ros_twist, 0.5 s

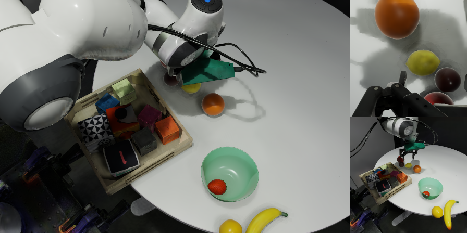R 667 8 105, 5 14 -99, -86 50 2, 81. Camera 219 -434 986, 32 37 -87, 75 -66 0

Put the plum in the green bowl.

twist: {linear: {x: -0.015, y: 0.093, z: -0.017}, angular: {x: -0.13, y: 0.12, z: 0.53}}
gripper: {position: 0.080}
